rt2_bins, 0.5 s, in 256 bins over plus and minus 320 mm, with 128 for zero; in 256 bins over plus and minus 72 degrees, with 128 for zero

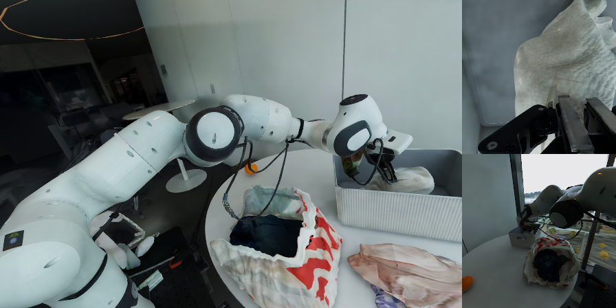R 876 -124 108, 38 -20 -91, 74 65 17, 13. Camera 205 -387 557, 36 84 -40, 86 -46 -20

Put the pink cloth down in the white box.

0 128 128 128 129 128 128 38
